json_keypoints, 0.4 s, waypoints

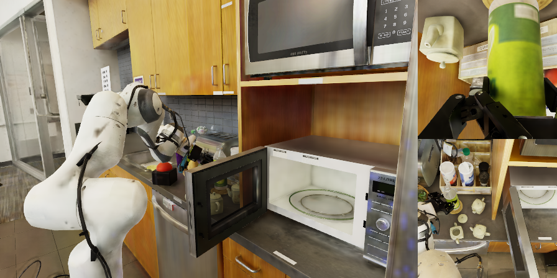R 725 214 126, 51 -68 -53, 79 61 -1, 61. Camera -231 -559 504, 74 65 -19, 65 -76 -4
{"arm": {"points": [663.6, 295.9, 189.6, 692.9, 189.8, 127.0, 756.9, 238.9, 125.8]}}

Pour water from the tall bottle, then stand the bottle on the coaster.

{"arm": {"points": [666.0, 296.6, 177.7, 685.5, 183.4, 114.4, 769.7, 247.7, 114.0]}}
